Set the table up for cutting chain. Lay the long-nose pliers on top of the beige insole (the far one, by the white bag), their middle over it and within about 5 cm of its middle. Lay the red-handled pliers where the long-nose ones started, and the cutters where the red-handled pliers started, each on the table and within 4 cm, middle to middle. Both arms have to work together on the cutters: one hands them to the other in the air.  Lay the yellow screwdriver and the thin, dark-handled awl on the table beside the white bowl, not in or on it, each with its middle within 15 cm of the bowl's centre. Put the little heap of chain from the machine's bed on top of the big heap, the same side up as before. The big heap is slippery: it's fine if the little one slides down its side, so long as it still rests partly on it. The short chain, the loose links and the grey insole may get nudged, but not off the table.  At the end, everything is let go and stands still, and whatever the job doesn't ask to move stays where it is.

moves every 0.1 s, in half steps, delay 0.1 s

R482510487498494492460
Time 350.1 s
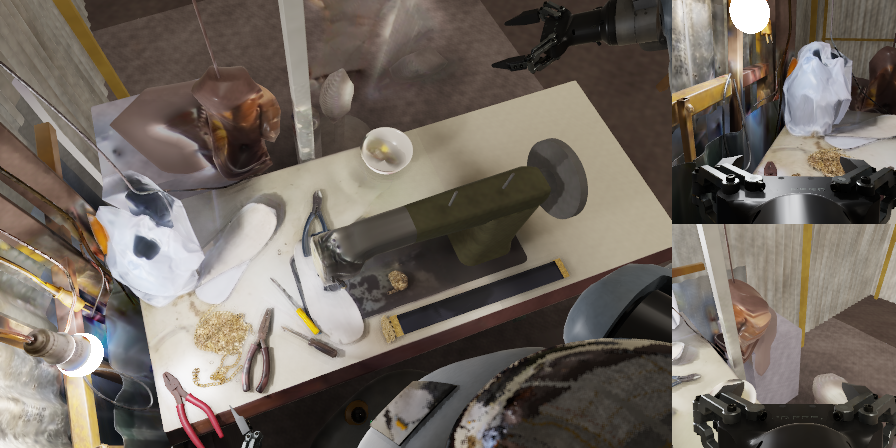C567 R570666407422555530535500594103e642654302 L443708251445529578582499557104e539651128

R465520473495488482460
R446526461493482477462e523436519
R441528458493480477481e524424522
R455530462494482480492
R454528464495482482500
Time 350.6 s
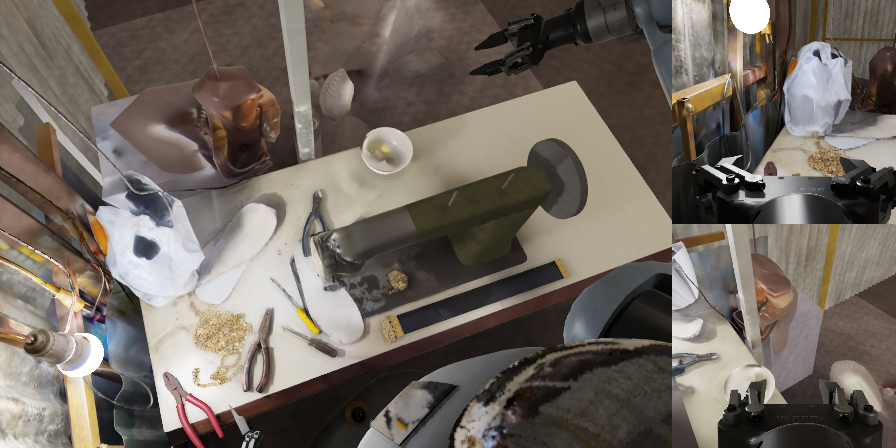C567 R560670400428567518524499597057e645645306 L443708251445529578582499557104e539651128

R446526461497480482500
R444522462497480482500e501430532
R442520461498480485500e497424534
R444526462499478483500
R441528458499478483500
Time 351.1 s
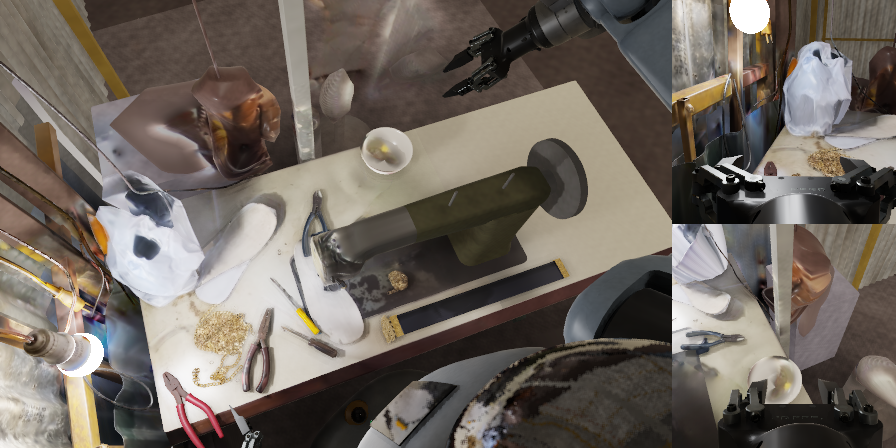C567 R546676391437577506508499600056e644630314 L443708251445529578582499557104e539651128

R440524460501478484500
R439522459500476486500
R440522460500476486500
R464518475502486489500
R465518473501486491500
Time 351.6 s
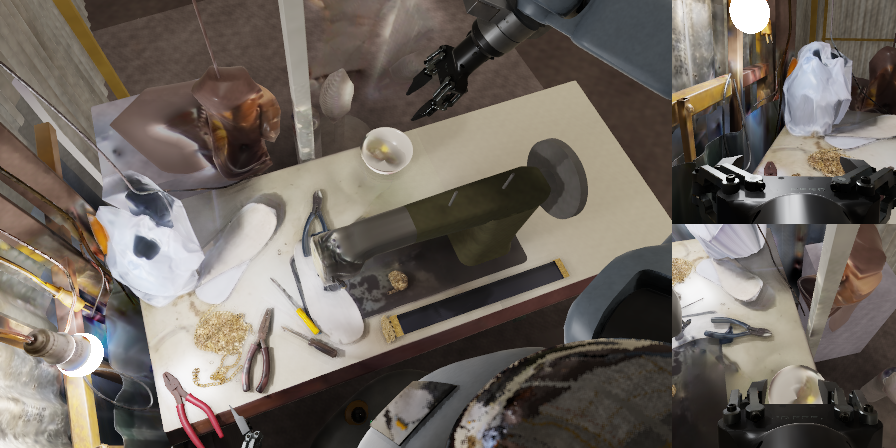C567 R532681382447585495489499599056e637613325 L443708251445529578582499557104e539651128

R450520466501482491500
R439518462503476488500
R463516472501484491500
R463516472500486493500
R449518468502482494500
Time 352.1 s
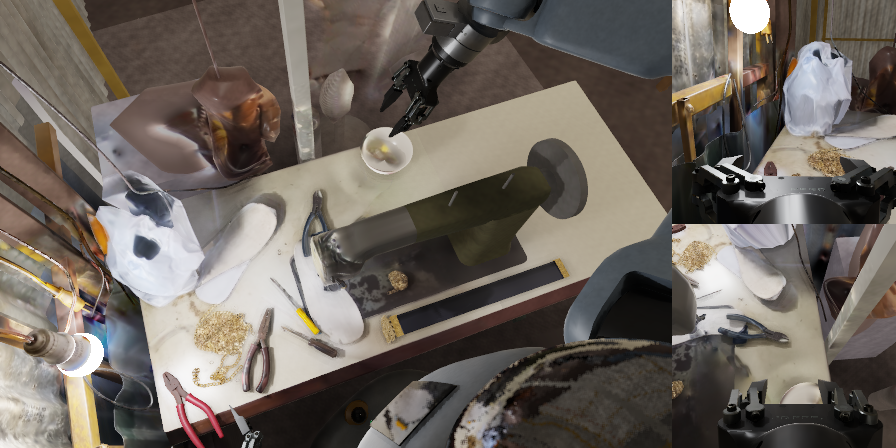C567 R521684375455588489475499597056e627601332 L443708251445529578582499557104e539651128

R437516460504476490500
R460512473502484494500
R460512473502486494500
R451516469502482494500e433462524
R435514461504476493500e416456528
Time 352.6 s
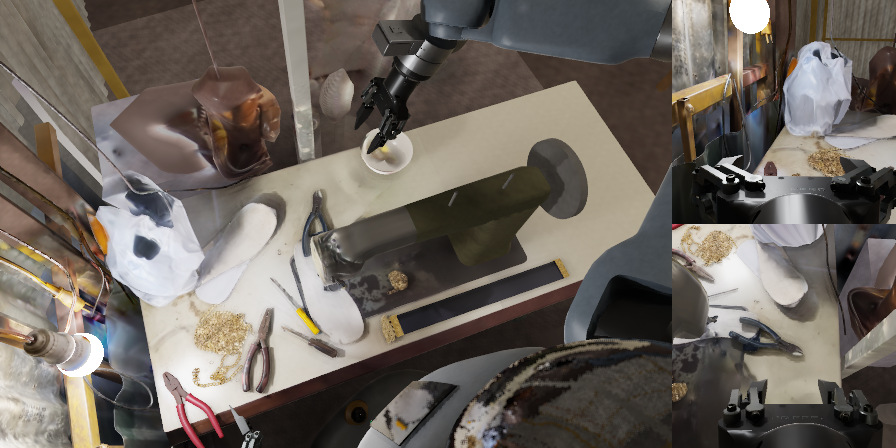C567 R508688367462591485460499592056e614593339 L443708251445529578582499557104e539651128

R463512479503486495500
R464512475500486496500
R451514469503482495500
R437514458503476495500
R460510473502486497500
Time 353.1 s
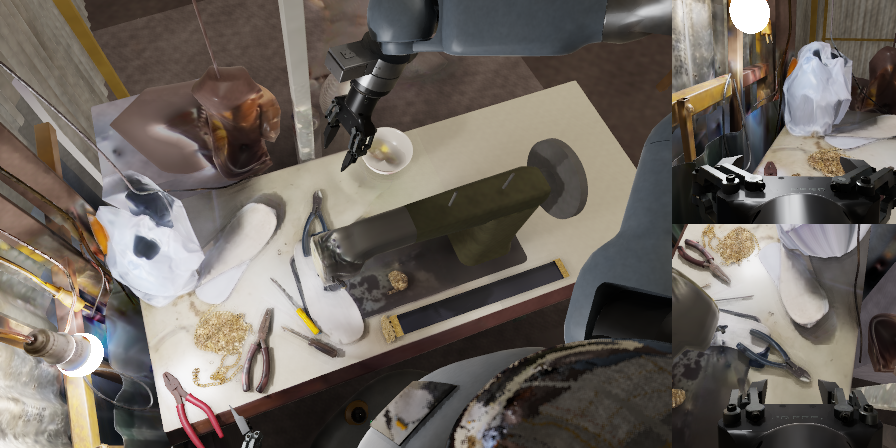C567 R496691359469593482445498584056e597586344 L443708251445529578582499557104e539651128

R462512474502486497500
R452514467502482497500
R439514454503476495500
R462510474502486497500
R464510470502486497500
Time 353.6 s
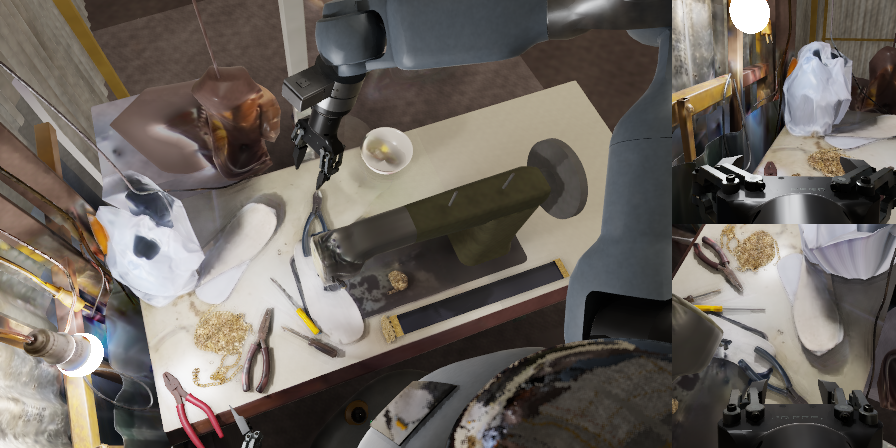C567 R483694350476595479432499573056e580583346 L443708251445529578582499557104e539651128

R457516463502482497500
R443516448504476498500
R465512469504486498500
R469512466504488498500
R463516458504484498500
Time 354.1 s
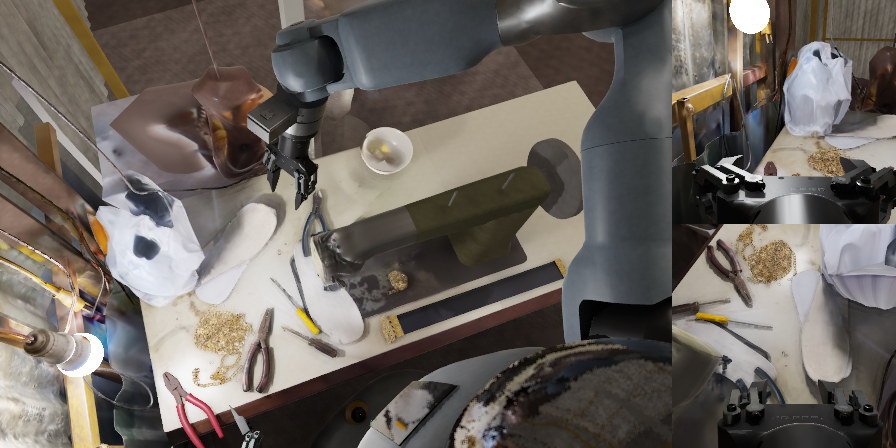C567 R475697342481596479423499564056e568583346 L443708251445529578582499557104e539651128

R454518442504478498500
R470512465501486498500
R474514462502488497500
R472518451504484498500
R467522432504480498500
